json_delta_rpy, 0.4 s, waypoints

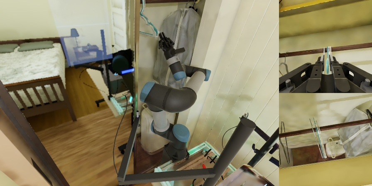R 344 11 859, 62 18 76, 28 -96 0, 13. Camera -454 484 1039, 77 -30 -56, -37 -93 0

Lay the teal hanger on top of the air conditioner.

{"arm": {"position": {"x": 37.8, "y": 12.8, "z": 43.7}, "rotation": {"roll": -2.8, "pitch": 9.3, "yaw": -2.6}, "grip": 0.14}}
